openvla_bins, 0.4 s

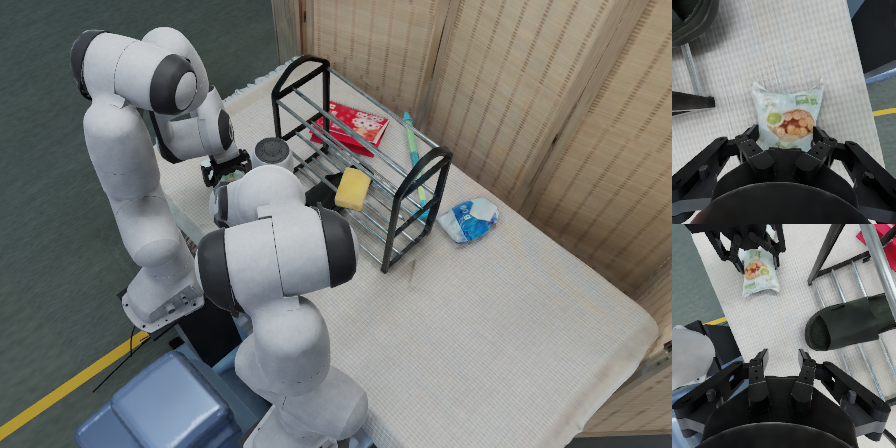R -155 -29 1381, -9 36 93, 93 -30 20, 48. L -299 -113 1576, 11 67 74, -88 40 -23, 85. Camera 1299, 0 -53 -85

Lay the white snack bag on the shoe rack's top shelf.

128 128 128 128 128 128 144 128 128 128 127 129 127 255
